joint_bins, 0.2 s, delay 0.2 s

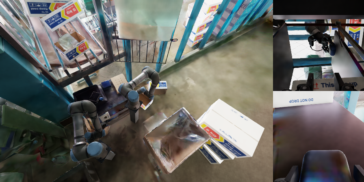R joints -11 8 93 44 65 17, 227 -442 291, 57 65 -50, 75 -66 0, 87. L joints 47 -8 133 -119 139 -86, 212 9 414, -7 -99 -8, 0 8 -100, 36. Camera -371 214 2070, 27 -41 -87, -84 -54 0

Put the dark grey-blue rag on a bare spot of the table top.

128 128 128 129 128 128 191 128 128 128 128 128 128 106
